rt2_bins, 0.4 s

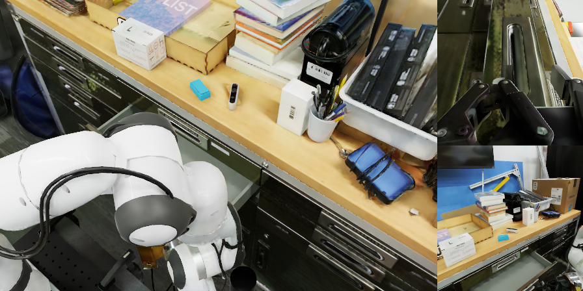R 415 34 148, 39 92 -1, 1 0 100, 43. Camera 37 -542 1157, 48 43 -76, 66 -75 0

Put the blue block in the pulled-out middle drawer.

0 124 96 161 101 144 132 117
